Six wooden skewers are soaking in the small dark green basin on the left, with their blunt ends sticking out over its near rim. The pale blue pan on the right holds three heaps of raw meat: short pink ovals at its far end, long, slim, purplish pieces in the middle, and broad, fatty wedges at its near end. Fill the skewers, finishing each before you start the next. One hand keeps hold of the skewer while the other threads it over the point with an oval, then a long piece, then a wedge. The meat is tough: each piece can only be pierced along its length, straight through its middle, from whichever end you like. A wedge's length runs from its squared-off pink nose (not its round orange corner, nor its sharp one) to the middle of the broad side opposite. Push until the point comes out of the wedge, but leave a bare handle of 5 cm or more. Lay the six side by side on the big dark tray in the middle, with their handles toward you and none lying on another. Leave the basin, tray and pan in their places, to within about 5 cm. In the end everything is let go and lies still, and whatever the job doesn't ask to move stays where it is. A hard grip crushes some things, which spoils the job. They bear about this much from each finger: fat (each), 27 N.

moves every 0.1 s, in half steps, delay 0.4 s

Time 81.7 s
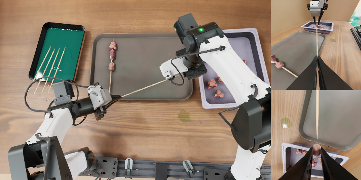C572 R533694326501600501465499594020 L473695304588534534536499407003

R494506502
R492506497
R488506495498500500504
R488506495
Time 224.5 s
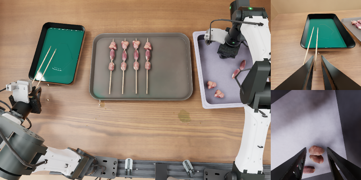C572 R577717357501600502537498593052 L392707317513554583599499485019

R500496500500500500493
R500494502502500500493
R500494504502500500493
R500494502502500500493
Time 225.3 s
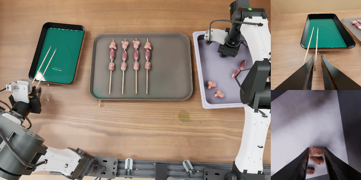C572 R577718357501600502537498593038 L392707317513554583599499485019

R501482510506500498500
R501468514508500499500
R501454514508502499500
R496440506506502498500
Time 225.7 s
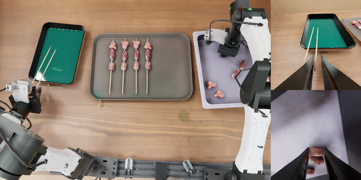C572 R577718357501600502537498593037 L392707317513554583599499485019

R488428497504502500500
R468442477502502500500
R448452468504502500500
R448470470
R451490482
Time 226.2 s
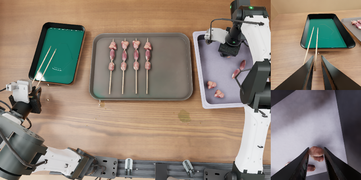C572 R577716356501600500537500593037 L392707317513554583599499485019

R470504494
R482508497
R486504501
R486504503
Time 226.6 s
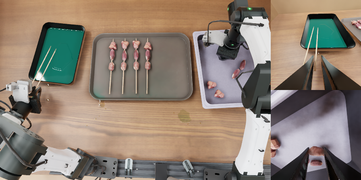C572 R573712351501600499537501593037 L392707317513554583599499485019

R486502501
R486502503
R486500501
R486498501
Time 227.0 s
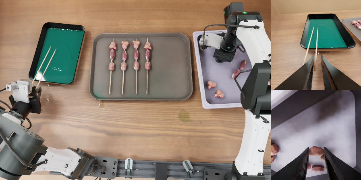C572 R572716350501600499538501593037 L392707317513554583599499485019

R486498499502500500518
R486498499502500500518
R486494499502500500510
R486490501
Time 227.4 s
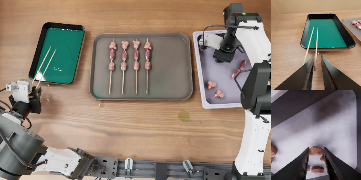C572 R572717350501600500538500593037 L392707317513554583599499485019

R488490501
R490490503
R494486504502500500495
R498486506504500500495
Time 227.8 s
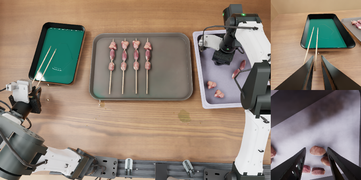C572 R572718350501600499538500593054 L392707317513554583599499485019

R500470506504506500493
R500456506502512500493
R500438506504550500493
R501424514506586500495
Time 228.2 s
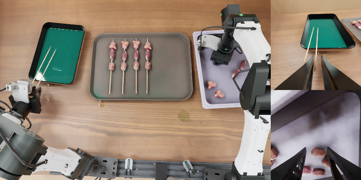C572 R570717350501600500538500593051 L392707317513554583599499485019

R501418514508620501500
R501418516508638501500
R501430512506648502500
R501440512506652502500
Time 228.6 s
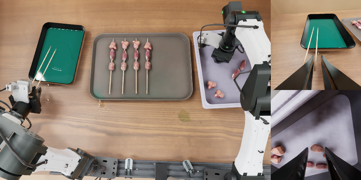C572 R570712349501600498549501587042 L392707317513554583599499485019

R501462510504652502500
R501478508502652502500
R502500506500638502500
R502516504498624502500
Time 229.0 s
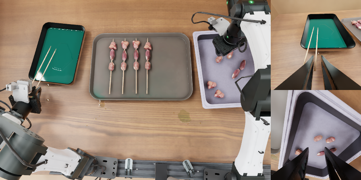C572 R570700350501600499592500540040 L392707317513554583599499485019

R502534504498584502500
R502550502498548500500
R502546498496522500500
R502526496496508500500
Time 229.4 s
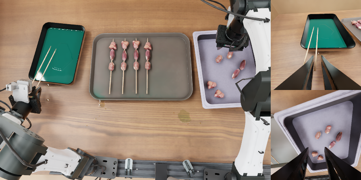C572 R569696350500600500596500471040 L392707317513554583599499485019

R502510500
R502510500
R502510498
R502508500
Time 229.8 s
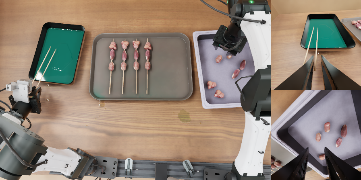C572 R569701351500600500585500447040 L392707317513554583599499485019

R502506498
R502506500
R502506500
R502506500
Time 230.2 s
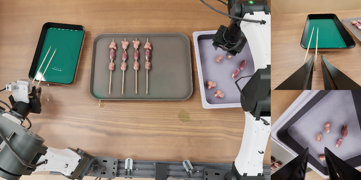C572 R569702351500600500584500446040 L392707317513554583599499485019

R502506500
R502506500
R502504500
R502504500
R502504500
R502504500
R502504500
R502506500
R502506498498502500500
R504516496496506502500
R508524495496508502500
R511540493494512502500
R511556489492512503500
R511564489492510503500
R511570489492508501500
R507562488492506501500
R505552488494504502500
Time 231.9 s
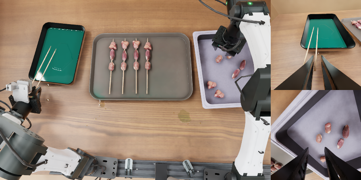C572 R569704351500600501583500445040 L392707317513554583599499485019

R505540490496504502500
R505534490
R507526492
R507522492496504500500
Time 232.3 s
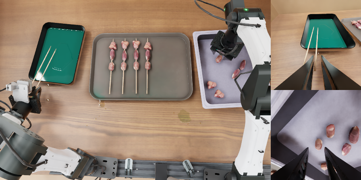C572 R570712351499600499582500443040 L392707317513554583599499485019

R507520492
R507518490494504500500
R507516490494504500500
R507516492494504500500
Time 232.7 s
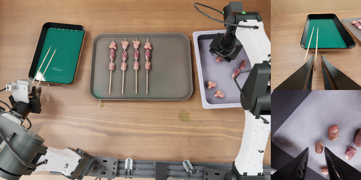C572 R570715351499600500582501443040 L392707317513554583599499485019

R505512492
R504506494
hold
hold
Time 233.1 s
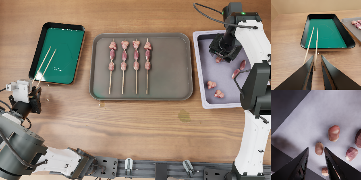C572 R570716351499600499582500442040 L392707317513554583599499485019

hold
hold
R500500498500500500473 L500500500500500500481
R500500500500500500473 L500500500500500500481
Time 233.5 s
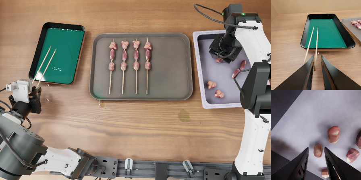C572 R570718350499600498581500441040 L392707317513554583599499485019

R500500500500500500487 L500500500500500500495
R498500500500498500491
R498500500500498500491
R498500500500498500491
R500494506502498500490 L500498500
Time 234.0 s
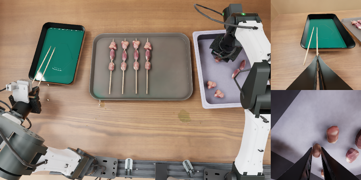C572 R571718350499600498581499441023 L392707317513554583599499485003

R499488512506500500490 L500496500502500498498
R499472514506496500490 L502480502506502496498
R501454514506492500490 L504464504510502495498
R499426514508460499490 L504434506520502498498
R496406522514428497490 L503412510526504498498
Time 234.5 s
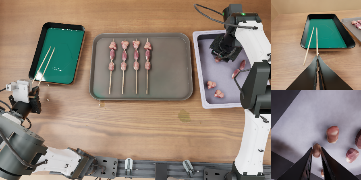C572 R571718350499600498581499441023 L392707317513554583599499485003

R489398515514390497490 L545418515526524498498
R485390509516362497490 L585434520524540500498
R472394500518346499490 L623462521518556501498
R458396493520338502490 L647478521516566503498
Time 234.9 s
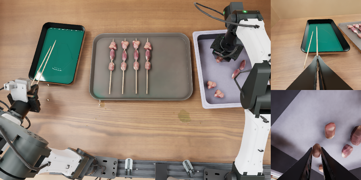C572 R571714349499600495585498448023 L393701318514548586599500483003

R442414478518336501490 L658488510512566505498
R433438459514334501490 L658490500514562505498
R427458452512334503490 L660490484512558505498
R425462454512336503490 L663498470508556499498
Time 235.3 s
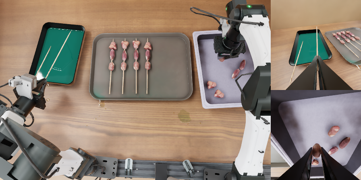C572 R570706346500600494600501505023 L408693320535540585593496464003

R419460454514338505490 L658504454506556498498
R415458453514338507490 L655510442504554496498
R407456453513352509490 L638514432502550496498
R405458457513364511490 L622518431502546496498
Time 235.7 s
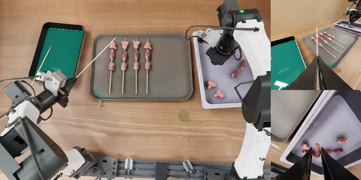C572 R561701338501600495567503574023 L436692320563537568574498433003

R406464471511406509490 L584514446502534498498
R411466483511442509490 L559512460500524498498
R426470492510470507490 L530506480502512498498
R438470499510484507490 L515504489500506498498
